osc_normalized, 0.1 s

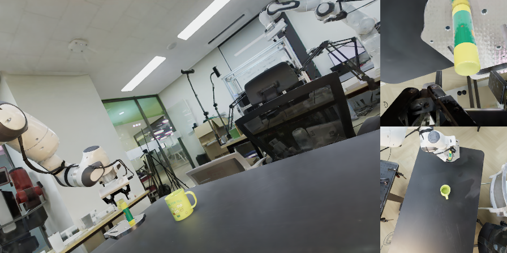R 684 486 124, 29 46 -84, -86 52 -2, 60. Camera 157 -518 242, 81 59 6, 54 -70 -47

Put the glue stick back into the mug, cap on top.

[0.000, 0.000, 0.000, 0.002, -0.006, 0.001, -0.35]
